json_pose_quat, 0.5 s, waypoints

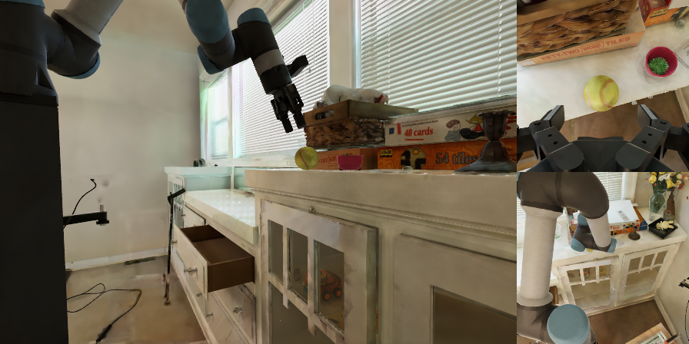R 544 -316 114, 33 -19 -93, -50 -87 0, 85. Camera 23 -746 21, 67 74 -3, 74 -67 -2
{"arm": {"position": [0.544, -0.316, 0.114], "rotation": [0.049, 0.948, -0.253, 0.187], "gripper": 0.085}}

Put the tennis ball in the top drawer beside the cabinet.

{"arm": {"position": [0.573, -0.333, 0.035], "rotation": [0.047, 0.948, -0.252, 0.187], "gripper": 0.084}}
